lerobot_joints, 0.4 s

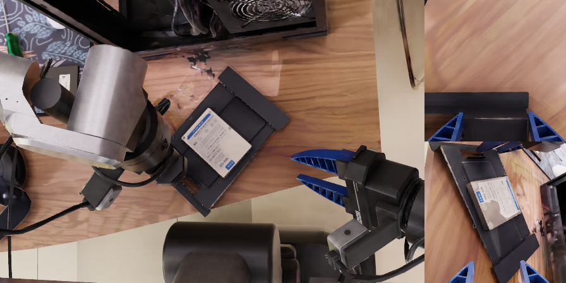R joints 34 -36 -9 -111 72 -68 -66, 175 -189 79, 31 84 -44, 69 11 72, 35. L joints -86 27 -100 -107 -98 -69 33, 193 45 23, -16 16 -97, 68 73 1, 49. Camera 157 -225 697, 10 26 -96, -3 -96 -27
{"right_j1.pos": 33.6, "right_j2.pos": -36.3, "right_j3.pos": -9.1, "right_j4.pos": -110.6, "right_j5.pos": 71.9, "right_j6.pos": -68.2, "right_j7.pos": -65.7, "right_grip.pos": 35, "left_j1.pos": -86.2, "left_j2.pos": 27.2, "left_j3.pos": -100.2, "left_j4.pos": -106.7, "left_j5.pos": -97.8, "left_j6.pos": -69.4, "left_j7.pos": 33.5, "left_grip.pos": 48}

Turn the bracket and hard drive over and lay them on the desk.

{"right_j1.pos": 30.9, "right_j2.pos": -29.9, "right_j3.pos": -4.9, "right_j4.pos": -110.8, "right_j5.pos": 79.8, "right_j6.pos": -65.7, "right_j7.pos": -90.5, "right_grip.pos": 30, "left_j1.pos": -83.6, "left_j2.pos": 28.1, "left_j3.pos": -98.5, "left_j4.pos": -110.2, "left_j5.pos": -100.0, "left_j6.pos": -67.8, "left_j7.pos": 11.7, "left_grip.pos": 6}
